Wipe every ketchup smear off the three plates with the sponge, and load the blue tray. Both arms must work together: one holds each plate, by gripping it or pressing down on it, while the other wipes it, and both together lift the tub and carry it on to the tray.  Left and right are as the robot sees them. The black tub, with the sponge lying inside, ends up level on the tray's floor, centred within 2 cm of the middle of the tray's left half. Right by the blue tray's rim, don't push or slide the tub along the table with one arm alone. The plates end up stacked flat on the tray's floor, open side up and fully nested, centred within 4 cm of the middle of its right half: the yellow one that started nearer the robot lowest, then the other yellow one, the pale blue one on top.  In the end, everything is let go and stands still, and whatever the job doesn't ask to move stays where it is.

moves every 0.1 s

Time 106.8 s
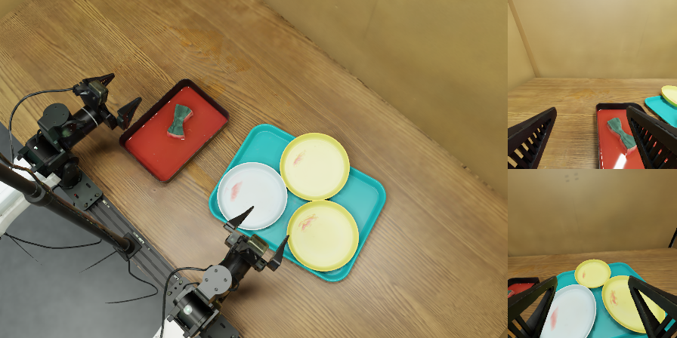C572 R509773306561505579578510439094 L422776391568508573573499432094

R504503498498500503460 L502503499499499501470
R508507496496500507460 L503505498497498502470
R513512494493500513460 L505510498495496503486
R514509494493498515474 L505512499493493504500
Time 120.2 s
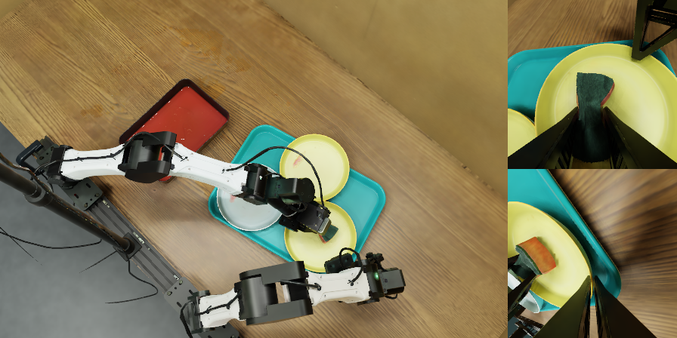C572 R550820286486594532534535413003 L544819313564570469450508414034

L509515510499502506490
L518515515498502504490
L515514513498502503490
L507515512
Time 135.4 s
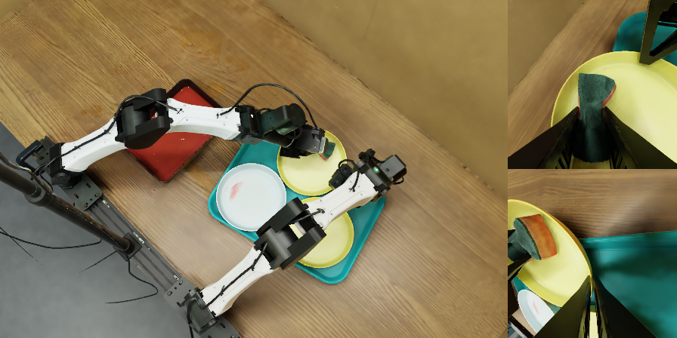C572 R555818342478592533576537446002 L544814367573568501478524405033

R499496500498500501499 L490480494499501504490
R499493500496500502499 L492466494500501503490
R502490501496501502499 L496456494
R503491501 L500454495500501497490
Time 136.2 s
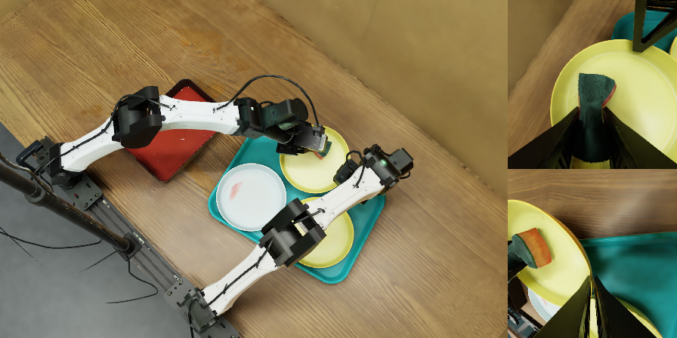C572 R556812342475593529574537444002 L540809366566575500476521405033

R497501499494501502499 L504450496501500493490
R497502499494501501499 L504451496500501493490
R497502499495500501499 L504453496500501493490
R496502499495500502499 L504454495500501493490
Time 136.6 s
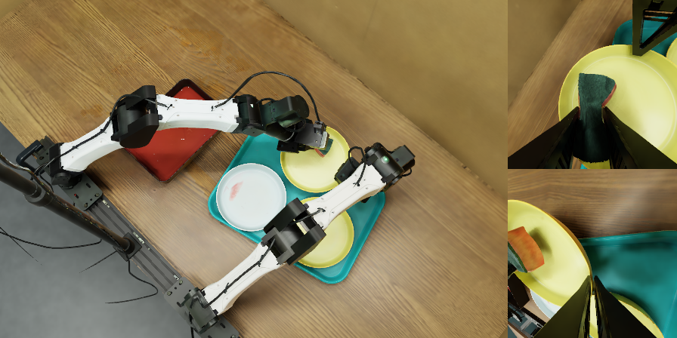C572 R557811342475593526574536443002 L541805366567575500476522405033

R496502499495500502499 L503454494500501493490
R496503500495500501499 L503455494500501493490
R496504500496500501499 L503458494500501493490
R496504500497500501499 L503460494500501493490
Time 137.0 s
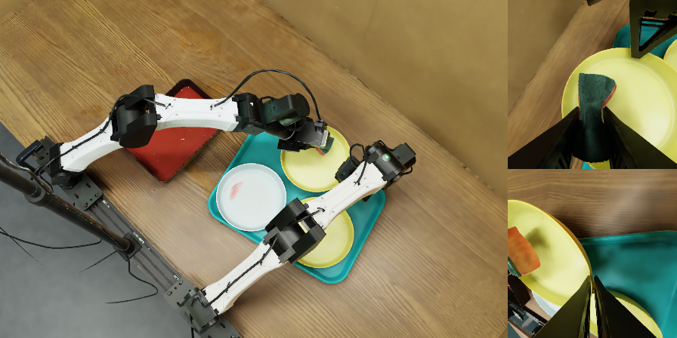C572 R557811342474594524574535442002 L541803366567574501476522405033

R496505499497501501499 L502462494500501494490
R496505499497501501499 L502463494500501494490
R495505498496501502499 L503462494500501493490
R495505498497500502499 L503466496500501494490
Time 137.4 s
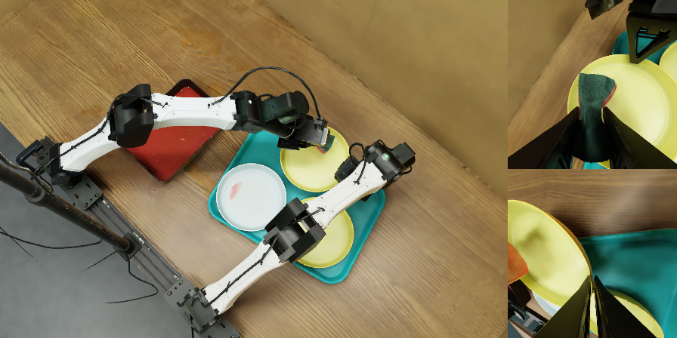C572 R556811342473594523573535441002 L541798367569572501477523405033

R497504499 L502476497500500495490
L501491496
L499504496
L499510497
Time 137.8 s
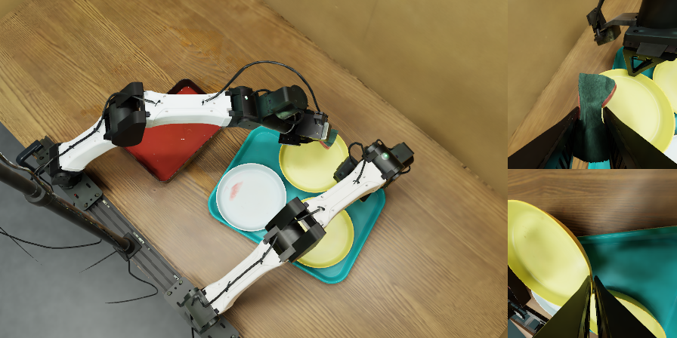C572 R556812342473594522573535441002 L542791366572569501478524405033

L499510497
L499510498
L498511499
L498510499
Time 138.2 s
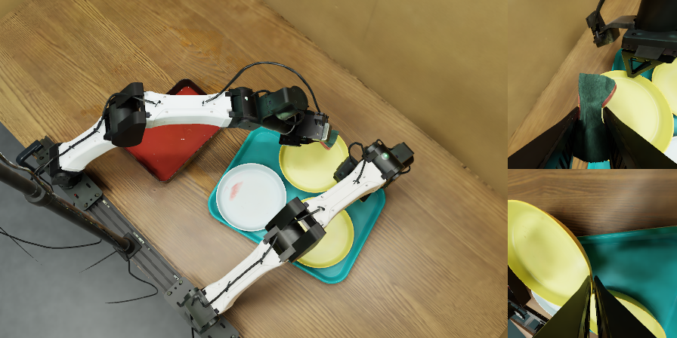C572 R556812342473594522573535441002 L542791366572569501478524405033

L497511499
L498508500
L499506500
L500503500
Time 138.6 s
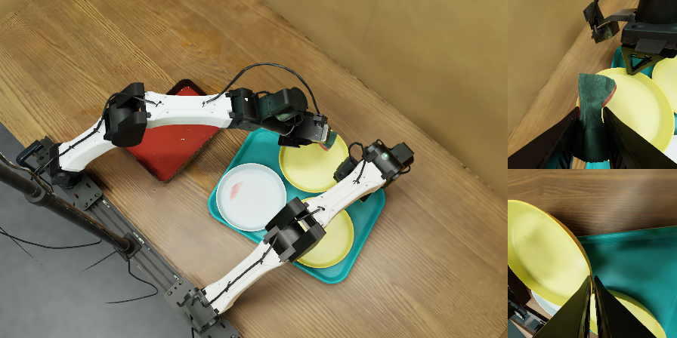C572 R556812342473594522573535441002 L542793366572570501478524405033

L500503500
L500503500
L500503500
L500503500
L500503500
L500503500
L500503500
R500500488500501500499 L489503494499499501490
R500500476499503500499 L479503487498498502490
R501495464500504499499 L467498481497497503490
R508483458502505496499 L466478480497496498490
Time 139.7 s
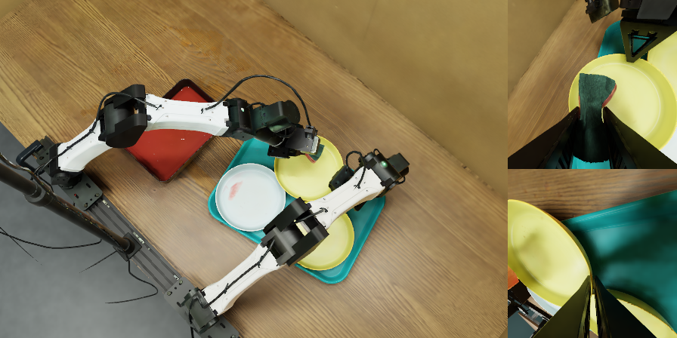C572 R552816335468593520569537438003 L533803360565576498476518405033

R510482452501504495499 L467464481498494495490
R509486465501502495499 L478464490499494494490
R507489467501502495499 L477476490499494496490
R506490464501502495499 L472489490498494498490
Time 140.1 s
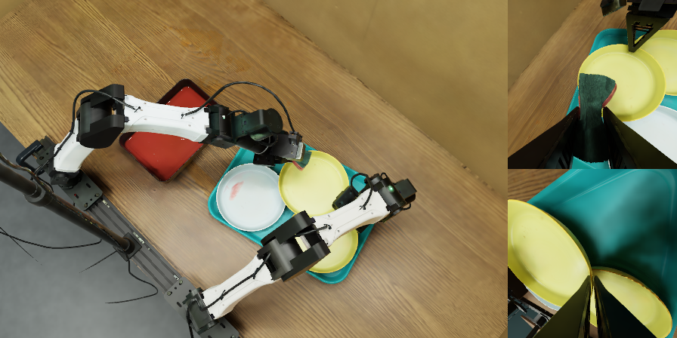C572 R553815322470593521566536435003 L524798354567574498480516403033

R504489458500503496499 L464496486498493500490
R507490465500502495499 L474490489499494498490
R508490464500502495499 L476489490499494497490
R507490462500502495499 L475492490498494496490
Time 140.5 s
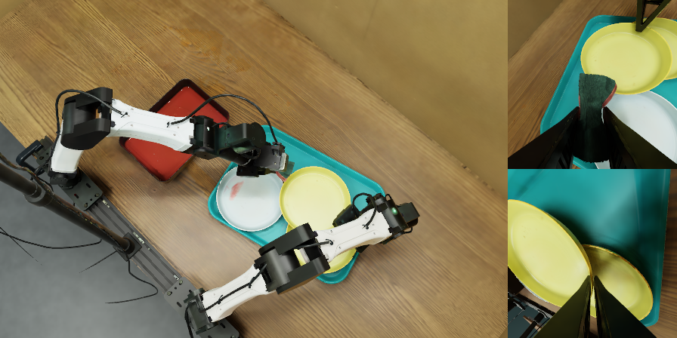C572 R554814312470593521564536432002 L515801348565576498482513402033

R505490458500503495499 L468498488498493498490
R507490466500502494499 L476497491499494498490
R507490471500502495499 L480496492499494498490
R506490476501501495499 L483494495499494497490
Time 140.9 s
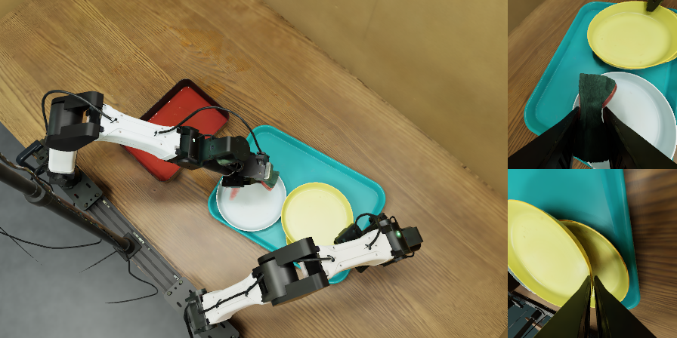C572 R554814300471593522560535429002 L505806343564577498486509401033

R505491479501500495499 L482495495499495497490
R505491482501500495499 L485494496500495497490
R506490483501501495499 L488493498500495497490
R505490488500500495499 L493490500501496497490
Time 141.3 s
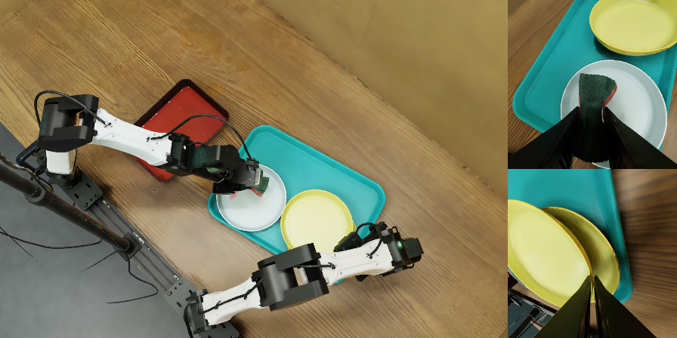C572 R554814295471593522560535428002 L499809340563577498488508401033

R505494491500500495499 L498487503501497496490
R505497494501500495499 L501485504501497496490
R505499494501500495499 L501485505501497496490
R504500493500500496499 L501485505501498496490
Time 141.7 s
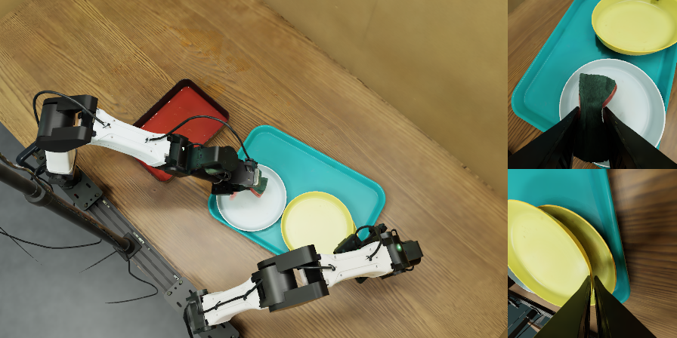C572 R554815294472593523560535429002 L498808339564577499489507401033

R504501492500501496499 L501486504502498497490
R504503492499501496499 L502488504502498497490
R504502492499501497499 L502493503
R504500493498500497499 L501498502
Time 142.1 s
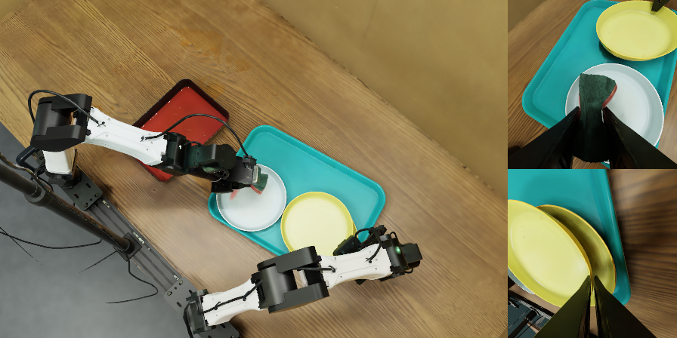C572 R554816294473593525560537429002 L499805341566575501491509401033

R504500493498500497499
R504500493498500497499
R504500493498500497499
R504500493498500497499
R504500493498500497499
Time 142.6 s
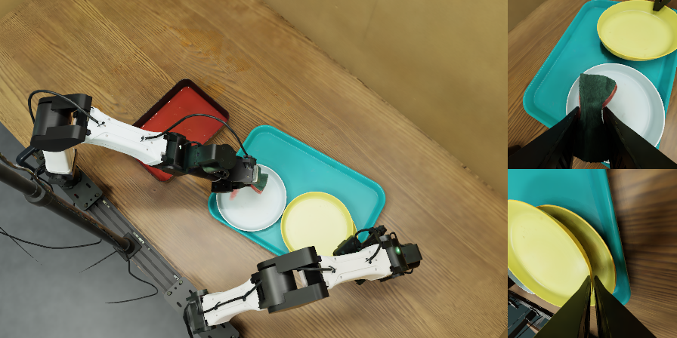C572 R554816294473593525560537429002 L499805341566575502491510401033

R504500494498500497499
R503499494498500497499
R503499495498500498499
R502500496
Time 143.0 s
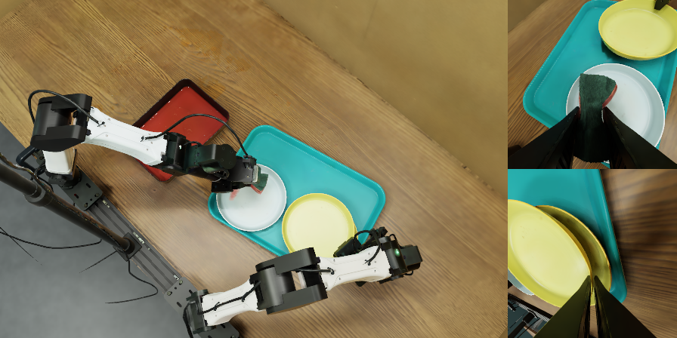C572 R555816293475594525561535429002 L499805341566575502491510401033

R501500498
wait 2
R501494498
R502489498
R505489493498500499499
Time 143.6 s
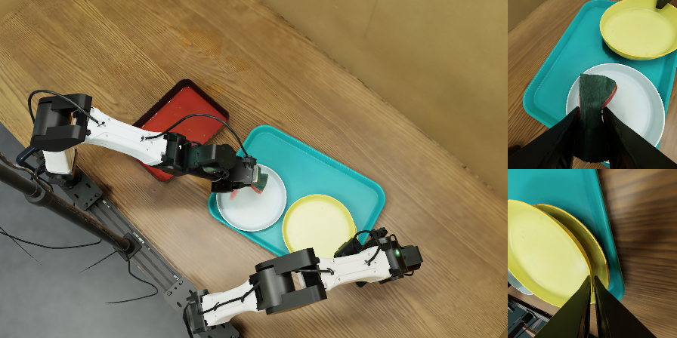C572 R555815292476594523561533428002 L499805341566575502491510401033

R509490491
R510491492499500498499
R508492496
R504495504504500500499
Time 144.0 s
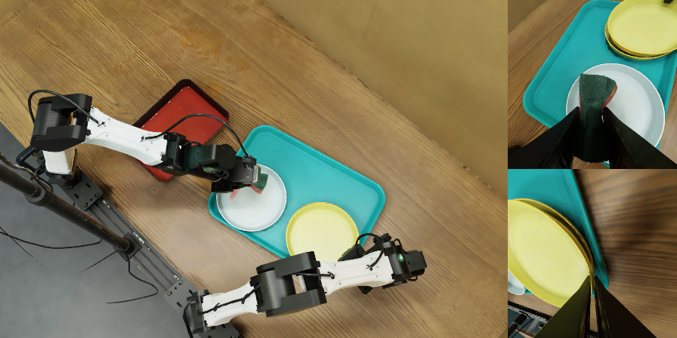C572 R557815287478596517562527426003 L499805341566575502491510401033

R502499507505500501499
R502501507505500501499
R501504506505500502499
R500504506505500502499
R500504506505500502499
R499504506505500503499
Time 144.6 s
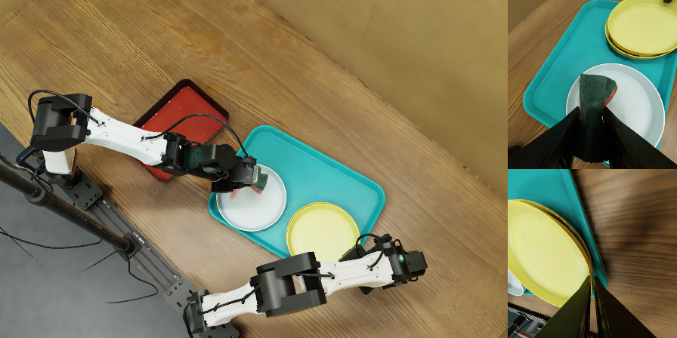C572 R558815287479596517562526426003 L499805341566575502491510401032

R498503507505500503499
R498503507505500503499
R498503506504500503499
R498503506503500503499
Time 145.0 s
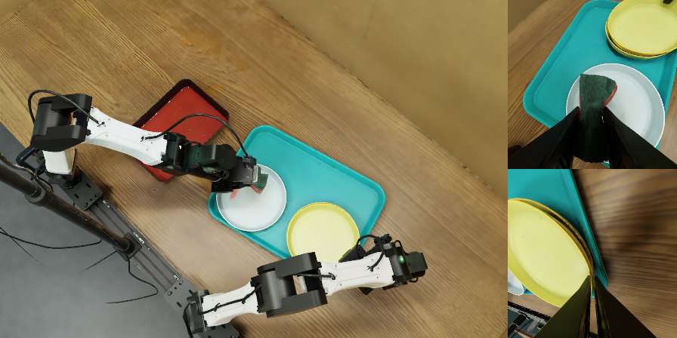C572 R558816287478596518562528427003 L499805341566575502491510401032

R499502505503500502499
R501500504
R501498504
R501498503
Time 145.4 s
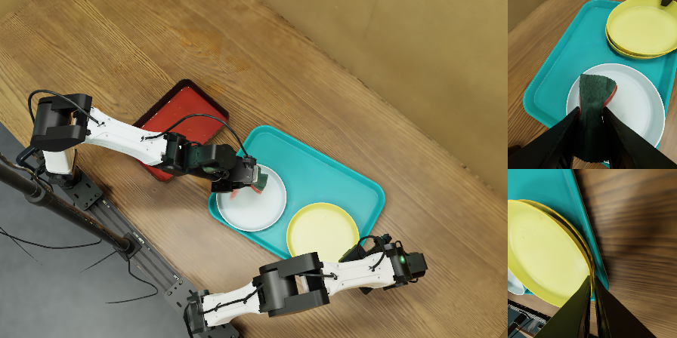C572 R558816288477595520562530428003 L499805341566575502491510401032

R501498503
R501498503
R500499502
hold
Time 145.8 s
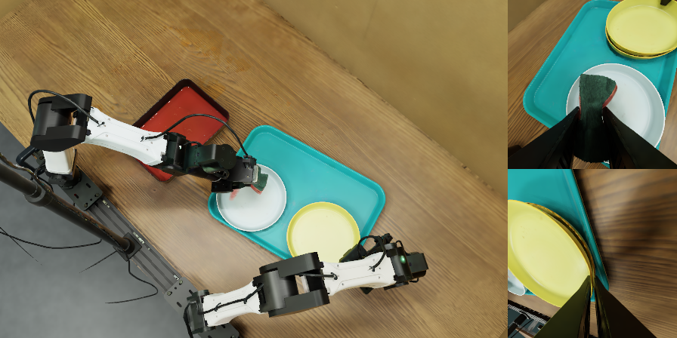C572 R558816288478595520562530428002 L499805341566575502491510401032

hold
hold
R499500501500500500519 L501499498
R500500500500500500519 L502500497501501501490
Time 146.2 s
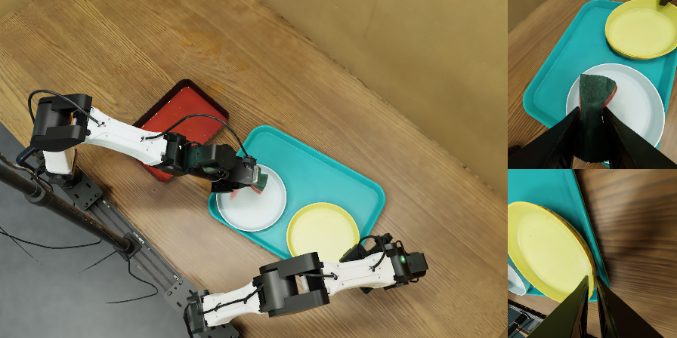C572 R558816288477595521562531428014 L499805340566575501491510401032

R500496499499501500512 L502499497
R502492497
R503483496499500500500 L499504501
R505476496 L498505501
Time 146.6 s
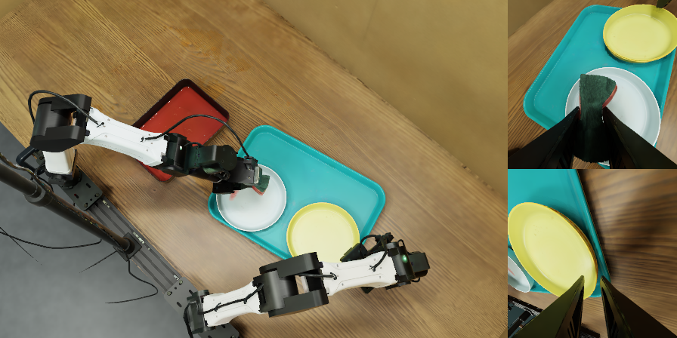C572 R558813288476595521561531427020 L500804340567575501491510401032

R500479502500495499500 L498505501
R494484509500492498500 L499505501
R484489519501487498500 L499504501
R476489529501482498500 L499504501
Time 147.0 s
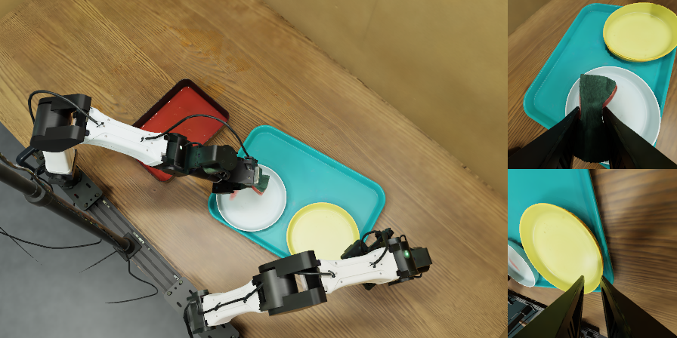C572 R557810291474595520565532432020 L500804340566575501491510401032

R476489525501484498500 L499504501
R473490525501483499500 L499504501
R471491525501483499500 L499504501
R473492522501484499500 L499504500
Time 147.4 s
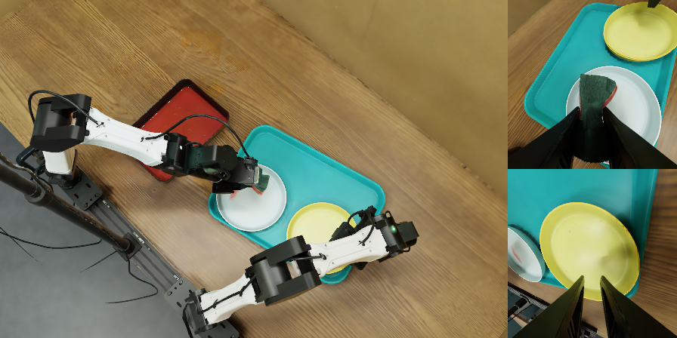C572 R551810299472594517575533442020 L500804340566575501490510401032

R470492525501483499500 L499504500
R470492526502482499500 L499503500
R472493523502484499500
R471494525502483499500
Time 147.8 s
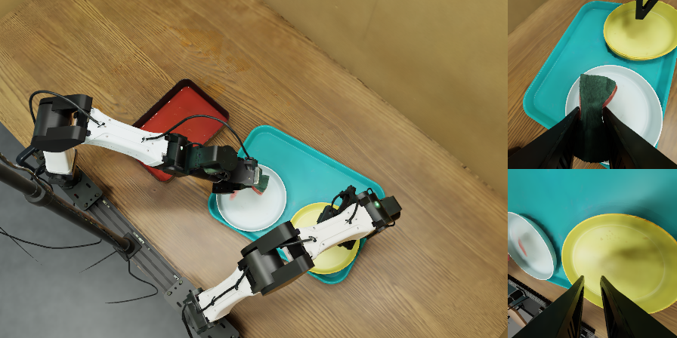C572 R541810310468594512584534458020 L500805340566575502490510401032

R470495526502482499500
R473496523502483499500
R473497523502483499500
R475499520502485500500
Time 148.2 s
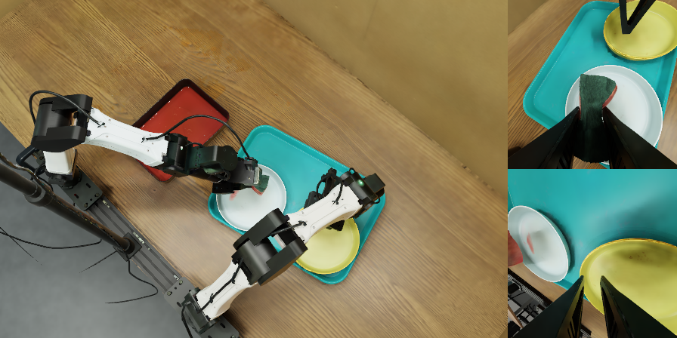C572 R534810319466594508590535473020 L500805340566575502490510401032

R477500519501486500500
R481500515501488500500
R485501512501490500500
R487502510500491500500
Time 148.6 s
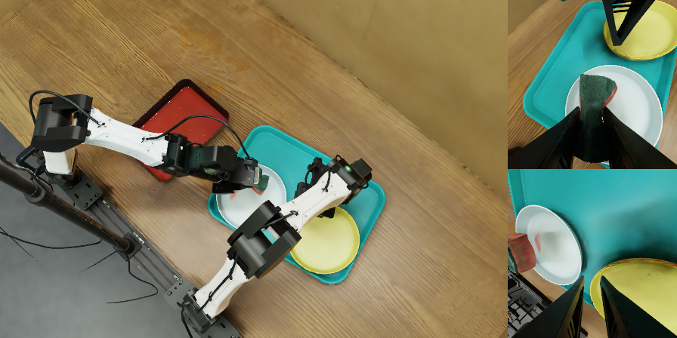C572 R528810324465594506592535483020 L500805340566575502490510401032

R489502510500492500500
R490502509500493500500
R492503508500493500500
R493502507500494500500
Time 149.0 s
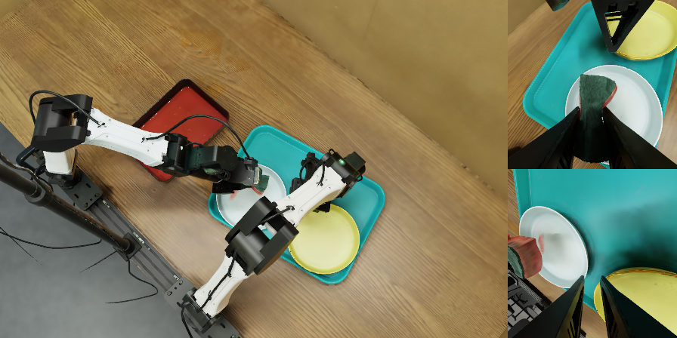C572 R525810327465593505593536489020 L500805340566575502490510401032

R492502507500494500500
R492502507500494500500
R494502506500495500500
R496502503500496500500
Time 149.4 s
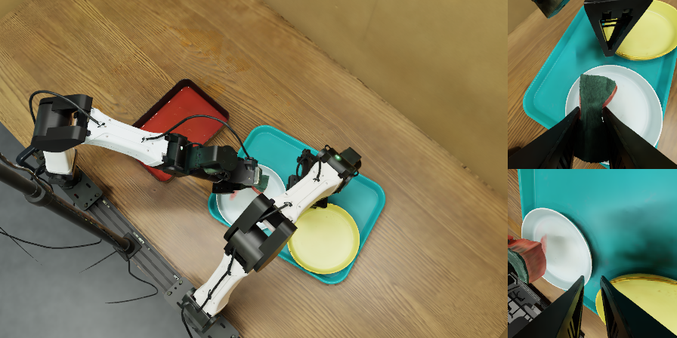C572 R524810328465593504593536492020 L500805340566575502490510401032

R498501502500497500500
R498501501500497500500
R498501501
R498501501
R498501501
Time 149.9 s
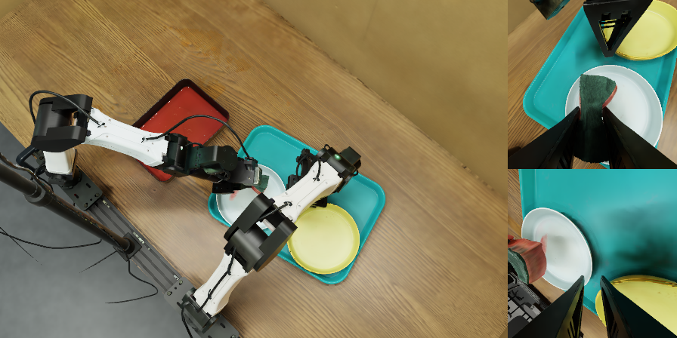C572 R524810329464593503593536493020 L500805340566575502490510401032

hold
hold
hold
hold
R498507499499500500508
